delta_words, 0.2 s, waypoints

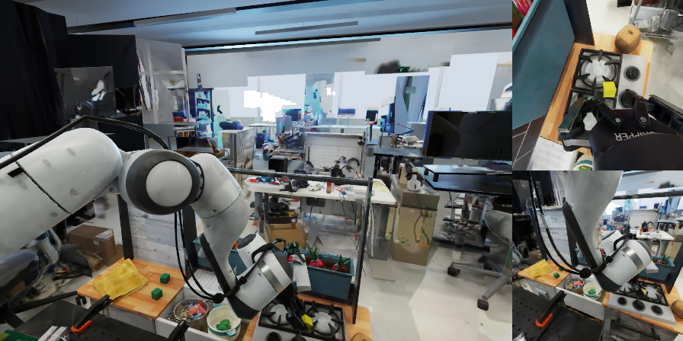R 151 665 645, 52 85 6, -3 9 -100, 67. Camera 840, 0 26 97, 100 0 0

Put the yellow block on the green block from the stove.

R right 8 down 16 away 3 tipnear 1 tipright 1 open 1
